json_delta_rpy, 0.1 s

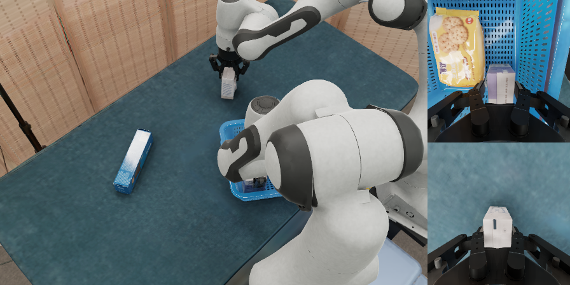R 646 -159 84, 0 0 -100, -80 -60 0, 38. L 319 55 78, 0 0 -100, -83 56 0, 51. Camera -54 565 1174, 41 -38 -83, -68 -73 0

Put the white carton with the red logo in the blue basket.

{"right": {"position": {"x": -6.4, "y": 1.8, "z": 5.4}, "grip": 0.36}, "left": {"position": {"x": 0.8, "y": 0.5, "z": 9.0}}}
